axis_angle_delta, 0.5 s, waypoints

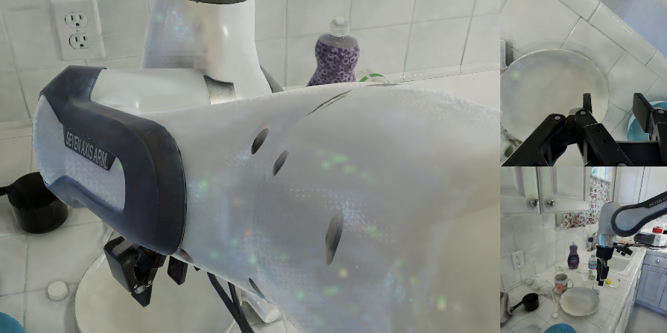R 520 75 186, 1 20 -98, -48 86 17, 46. Camera 34 114 800, 70 -20 -68, -29 -96 -1

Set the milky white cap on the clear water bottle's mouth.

position: 15.9 11.0 -11.3; rotation: -0.14 -0.43 0.89 24.5; gripper: 4.6
